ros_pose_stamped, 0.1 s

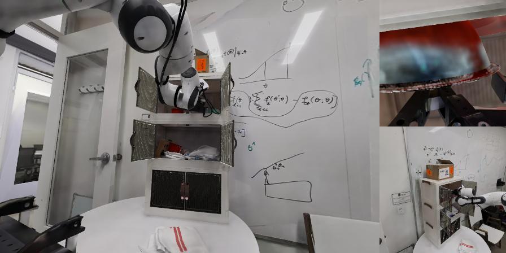R 894 -63 644, 94 28 -21, -25 96 14, 56. Camera 4 -448 415, 90 43 10, 43 -90 3
pose: {position: {x: 0.8944, y: -0.0632, z: 0.6442}, orientation: {x: -0.056, y: 0.777, z: 0.133, w: 0.613}}
gripper: {position: 0.0562}

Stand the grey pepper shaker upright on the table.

pose: {position: {x: 0.9085, y: -0.0646, z: 0.6369}, orientation: {x: -0.057, y: 0.769, z: 0.133, w: 0.622}}
gripper: {position: 0.0563}
